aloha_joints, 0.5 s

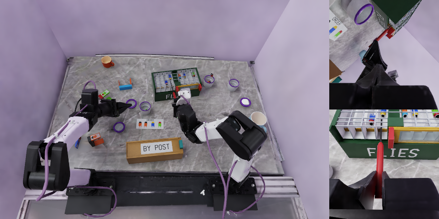R joints 41 103 37 50 30 8, 383 -73 96, 95 18 -24, 18 -98 0, 12. L joints -4 77 38 -3 33 -98, 332 159 161, 59 -59 -55, 71 6 70, 0. Camera -164 16 965, 51 -3 -86, -1 -100 2
[-0.074, 1.340, 0.672, -0.048, 0.572, -1.707, 0.00, 0.717, 1.801, 0.650, 0.868, 0.525, 0.143, 0.13]

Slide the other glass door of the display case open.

[-0.074, 1.340, 0.672, -0.048, 0.572, -1.707, 0.00, 0.711, 1.821, 0.668, 0.867, 0.527, 0.143, 0.00]
